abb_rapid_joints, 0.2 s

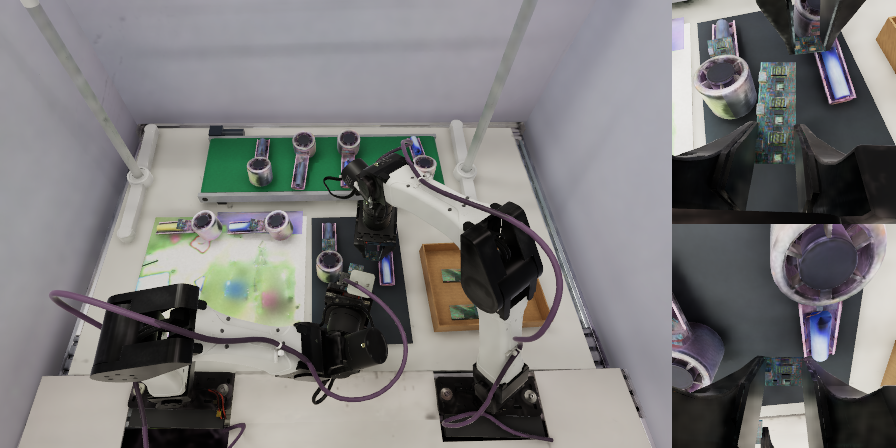R joints 36 115 93 -66 5 42, 290 -80 73, 8 -5 -100, -10 -99 5, 27. L joints -85 97 47 5 -66 -42, 184 -29 91, 94 -19 -29, -20 -98 -2, 28. Camera -113 9 851, 52 0 -86, 2 -100 2
T_ROB_R: MoveAbsJ [35.9,115.0,93.5,-65.9,5.0,42.0], vmax, fine, tool0;
T_ROB_R: g_MoveTo 27.1;
T_ROB_L: MoveAbsJ [-84.8,97.5,47.0,4.8,-66.4,-41.5], vmax, fine, tool0;
T_ROB_L: g_MoveTo 27.7;

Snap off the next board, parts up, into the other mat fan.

T_ROB_R: MoveAbsJ [34.0,110.2,89.2,-61.0,5.3,34.1], vmax, fine, tool0;
T_ROB_R: g_MoveTo 0.0;
T_ROB_L: g_MoveTo 0.0;
